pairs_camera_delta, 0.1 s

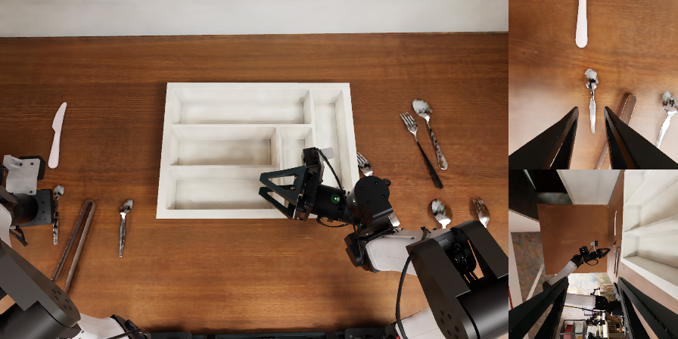R 22 30 758, -96 -25 10, -1 38 92, 68. L -433 74 855, -4 2 100, 100 -6 4, 37. Camera 886, 1 -37 -93

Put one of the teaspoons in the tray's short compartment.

R: grip=+1 | L: position x=+3 y=+14 z=+32 rotation rx=-1.9 ry=+0.7 rz=-2.3 grip=-1
